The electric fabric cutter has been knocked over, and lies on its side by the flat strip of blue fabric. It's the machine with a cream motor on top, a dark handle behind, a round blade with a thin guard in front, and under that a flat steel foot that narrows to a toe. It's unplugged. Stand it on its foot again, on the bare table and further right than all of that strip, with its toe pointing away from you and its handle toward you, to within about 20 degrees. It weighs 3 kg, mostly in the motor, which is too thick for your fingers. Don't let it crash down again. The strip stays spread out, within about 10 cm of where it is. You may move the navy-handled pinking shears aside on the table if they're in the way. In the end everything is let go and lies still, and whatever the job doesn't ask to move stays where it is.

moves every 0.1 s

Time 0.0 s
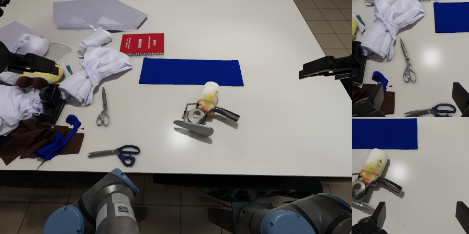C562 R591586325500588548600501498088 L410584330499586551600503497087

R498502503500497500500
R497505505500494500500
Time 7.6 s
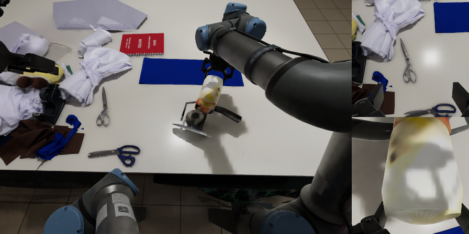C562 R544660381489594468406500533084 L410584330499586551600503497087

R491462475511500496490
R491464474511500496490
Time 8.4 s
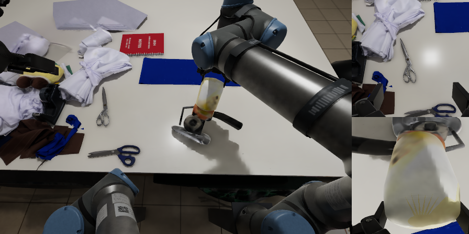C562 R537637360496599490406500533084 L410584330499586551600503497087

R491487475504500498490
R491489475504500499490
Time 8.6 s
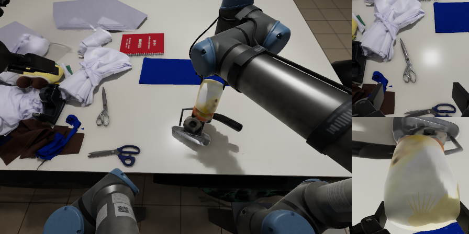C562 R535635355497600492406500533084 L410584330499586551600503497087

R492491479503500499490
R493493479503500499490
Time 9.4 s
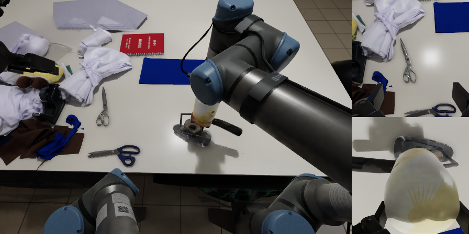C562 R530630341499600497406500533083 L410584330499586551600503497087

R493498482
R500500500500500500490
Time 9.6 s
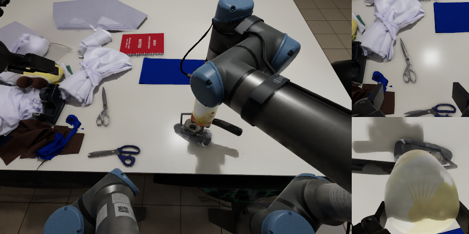C562 R529630338499600497406500533083 L410584330499586551600503497087

R500500500
R507502519
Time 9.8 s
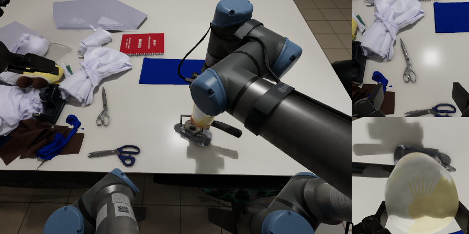C562 R529630338499600497406500533082 L410584330499586551600503497087

R509502525
R505503514
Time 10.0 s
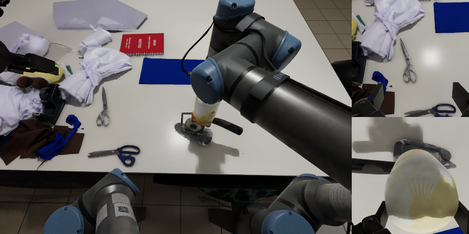C562 R530629342499600497406500533082 L410584330499586551600503497087

R503503510
R502503505
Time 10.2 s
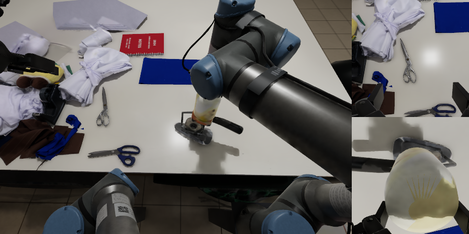C562 R531630343499600497406500533082 L410584330499586551600503497087

R500503501
R500503501
R500503500
R500503499
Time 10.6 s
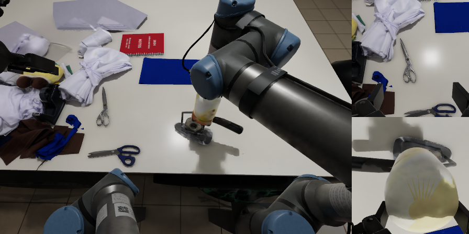C562 R531630343499600497406500533082 L410584330499586551600503497087

R499502495
R499502491500500499490
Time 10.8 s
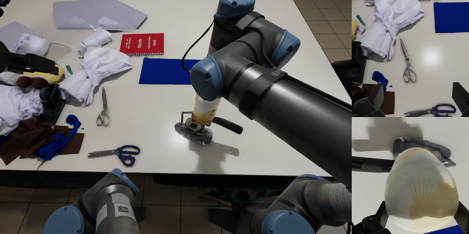C562 R530630343499600497406500533082 L410584330499586551600503497087

R498501488
R499501487501499499490
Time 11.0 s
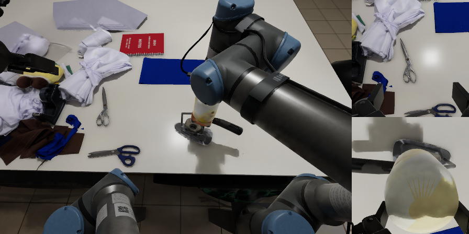C562 R530630341499600498406500533082 L410584330499586551600503497087

R499501487
R499501487
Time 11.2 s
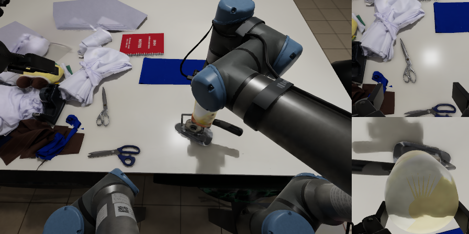C562 R529630338499600499405500532082 L410584330499586551600503497087

R498501487
R498501487501500500490
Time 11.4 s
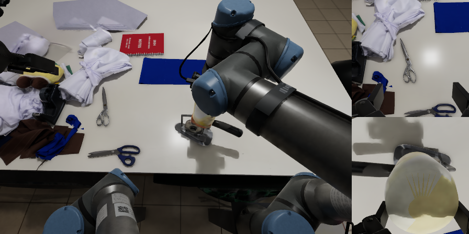C562 R529630337499600499405500532082 L410584330499586551600503497087

R498502487
R498502488
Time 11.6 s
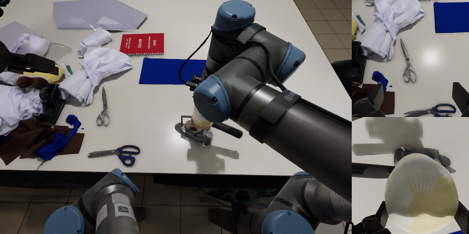C562 R528630334499600499405499532082 L410584330499586551600503497087

R498502488501499499490
R498502489
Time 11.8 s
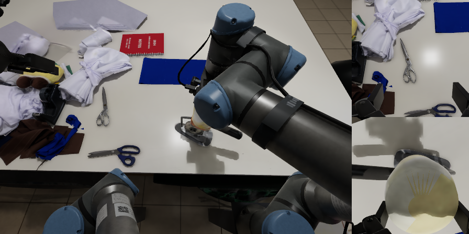C562 R528630332500600500405500532082 L410584330499586551600503497087

R499501492
R499501495
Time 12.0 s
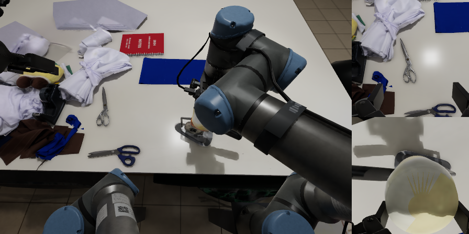C562 R527630330500600500405500531082 L410584330499586551600503497087

R500501498
hold
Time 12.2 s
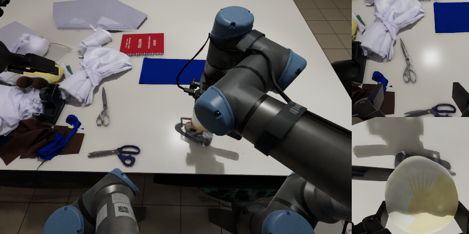C562 R527630330500600501405500531082 L410584330499586551600503497087

hold
hold
R500501499500500500514
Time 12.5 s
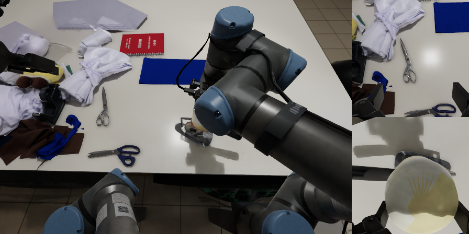C562 R527630330500600501405500531082 L410584330499586551600503497087

R500501499500500500507
R500501499500500500507
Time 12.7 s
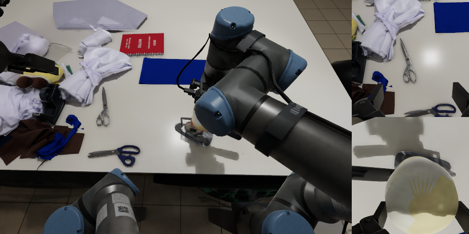C562 R527630330500600501405500531085 L410584330499586551600503497087

hold
hold
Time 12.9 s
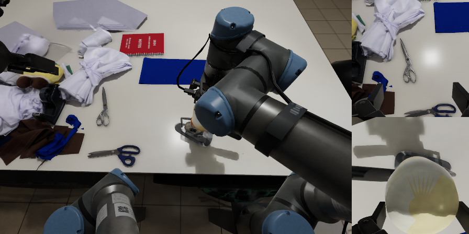C562 R527630330500600501405500531088 L410584330499586551600503497087

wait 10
R500501500
R500501499499499500500
R500502499
R500502499499498500500
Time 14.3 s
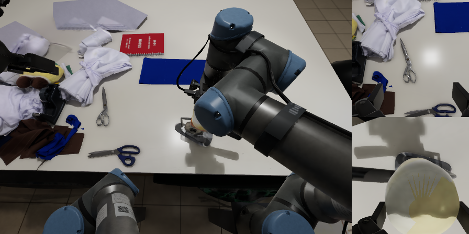C562 R527631329500600500405500530088 L410584330499586551600503497087

R500502500500498500500
R500503499
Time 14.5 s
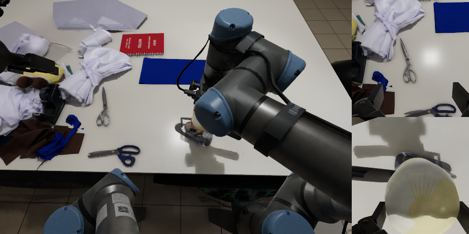C562 R527631329500600500404500529088 L410584330499586551600503497087

R500502499
hold
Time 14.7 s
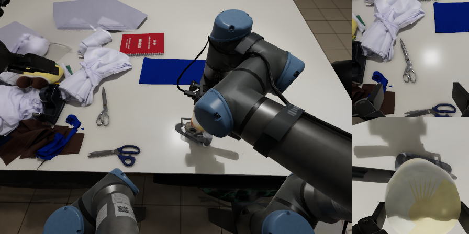C562 R527631329500600500404500529088 L410584330499586551600503497087

R500500500500499500460
R500500500500499500460
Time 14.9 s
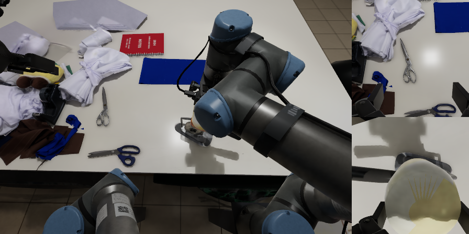C562 R527631329500600500404500528085 L410584330499586551600503497087

R500500500500499500460
R501500500500500500460
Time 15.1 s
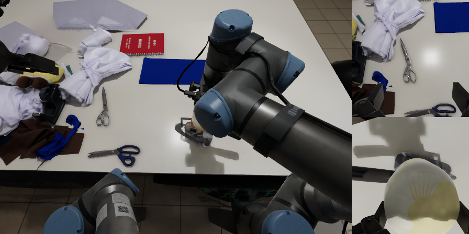C562 R527631329500600500404500528084 L410584330499586551600503497087

R501500500500500500460
R501500500500500500460
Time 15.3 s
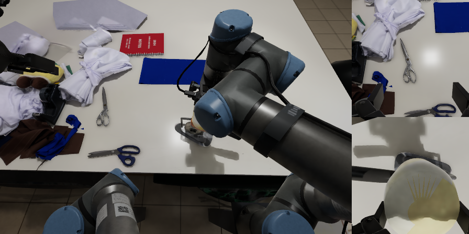C562 R527631329500600500404500528084 L410584330499586551600503497087

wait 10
R500499500
R500498500
R500496500
R499495501
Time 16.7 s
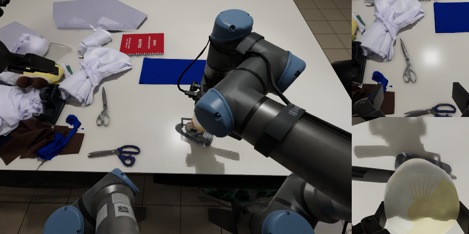C562 R528631329500600499404501528084 L410584330499586551600503497087

R498493501
R497492502
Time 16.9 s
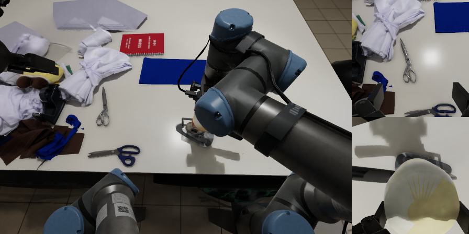C562 R528631329501600499404501528083 L410584330499586551600503497087

R497490502
R497490502
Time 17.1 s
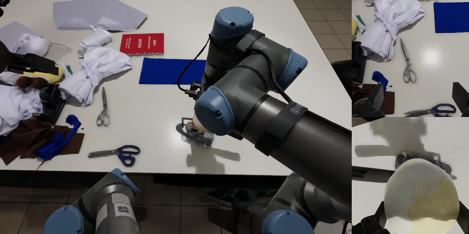C562 R528630329501600499404501528083 L410584330499586551600503497087

R497490502
R497491502
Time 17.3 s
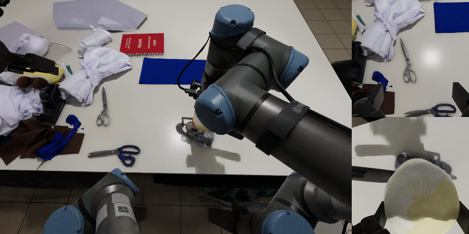C562 R528629329501600499404501528083 L410584330499586551600503497087

R497492502
R497492502
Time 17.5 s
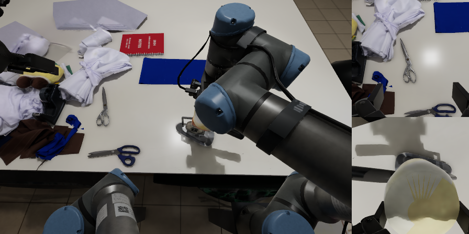C562 R528629329501600499404501528083 L410584330499586551600503497087

R497493502
R497494502
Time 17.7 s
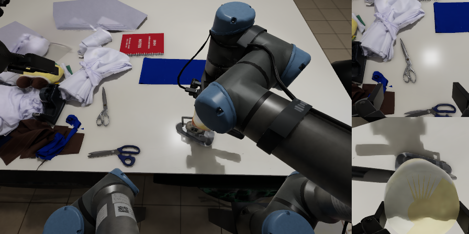C562 R528628329501600499404501528083 L410584330499586551600503497087

R497495502
R497495502
R497495502
R497495501
R497495501
R497496502
R497496502
R497496502
R497496502
R497496502
R497496502
R499496502
R501496502501502501490
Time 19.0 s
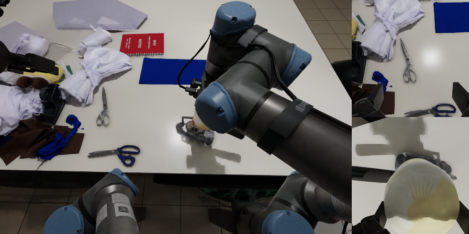C562 R528628329501600499404501528083 L410584330499586551600503497087

R506496503501504501490
R510496503501506501490
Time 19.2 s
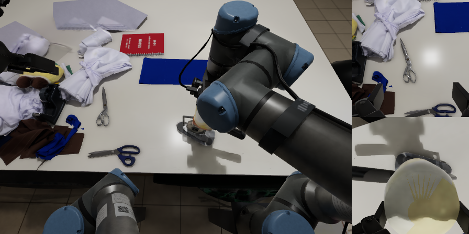C562 R529628329501600499405501530083 L410584330499586551600503497087

R517497504501508501490
R521497504501509501490
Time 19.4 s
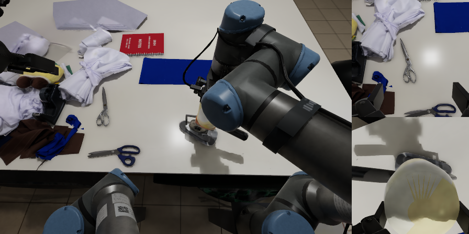C562 R532628329501600499406501534083 L410584330499586551600503497087

R527497505501512501490
R530496505501513501490
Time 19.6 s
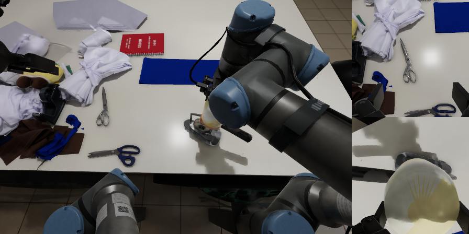C562 R537628330501600499408501540083 L410584330499586551600503497087

R537497506501516501490
R540497506501517501490
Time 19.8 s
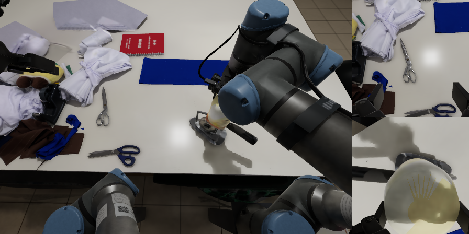C562 R543628331501600499413501549083 L410584330499586551600503497087

R545497507501519501490
R545496507501520501490
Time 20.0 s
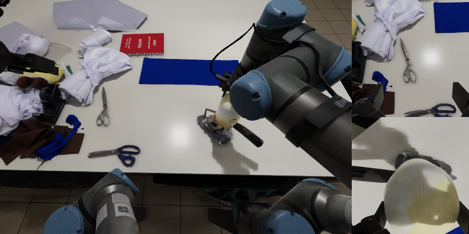C562 R552628332500600499419501559083 L410584330499586551600503497087

R546497508500520500490
R545497508501520500490
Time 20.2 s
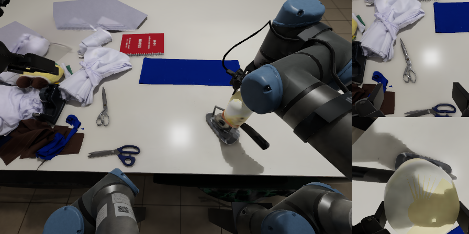C562 R563628333501600499429501571083 L410584330499586551600503497087

R546497508501520501490
R546496508502520501490
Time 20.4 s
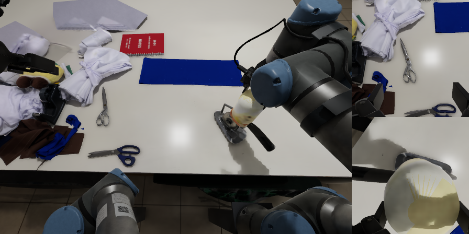C562 R572628334500600499439501579083 L410584330499586551600503497087

R546496508501520501490
R545496509501520500490
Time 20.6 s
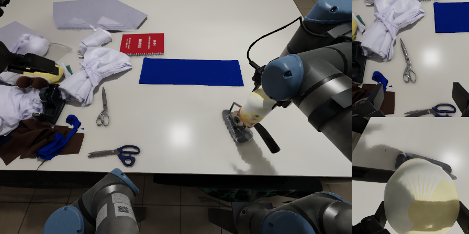C562 R580628334500600499449501586083 L410584330499586551600503497087

R546496510501520500490
R546497509501519500490
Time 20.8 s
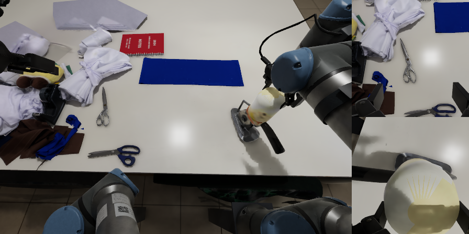C562 R587628335500600498458502591083 L410584330499586551600503497087

R547497509502519501490
R547496510502520501490
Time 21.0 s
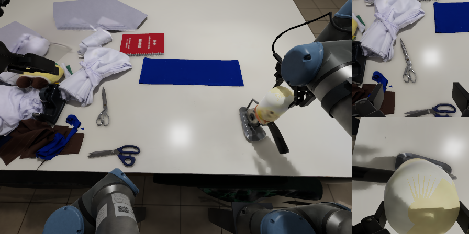C562 R598628336500600499472501596083 L410584330499586551600503497087

R545496510502520501490
R544496510501519500490
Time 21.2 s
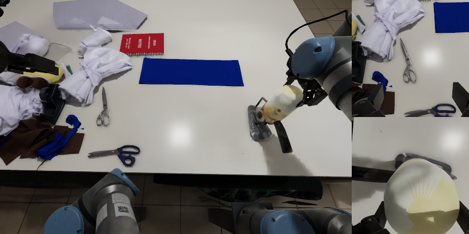C562 R606628337500600499484501599083 L410584330499586551600503497087

R540497508501517500490
R537496509501516500490
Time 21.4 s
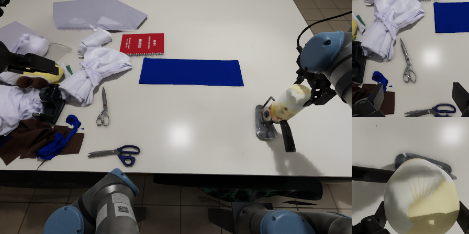C562 R614628338500600498495502600084 L410584330499586551600503497087

R530496508502513500490
R527496508502511500490
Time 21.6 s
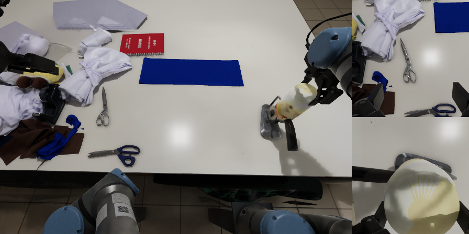C562 R619628339500600499503501600084 L410584330499586551600503497087

R521496506502509500490
R518496507501508500490
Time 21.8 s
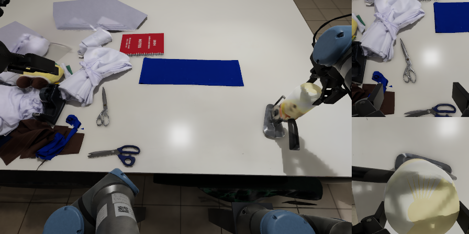C562 R623628339500600499509501600084 L410584330499586551600503497087

R511496506501505500490
R507496505501503500490
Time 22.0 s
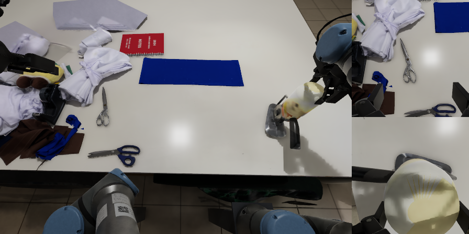C562 R625628340500600499512502599084 L410584330499586551600503497087

R503497503
R501496504
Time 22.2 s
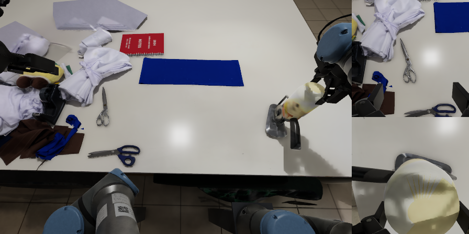C562 R626628339500600498513502599084 L410584330499586551600503497087

R500497504
R499496504
R499497504
R499497504
R500497504
R500496504
R500496504
R499496504
R499497503
R499497503
R499497503
R499496504
R499496504
R500497504
R500498504
R499499504
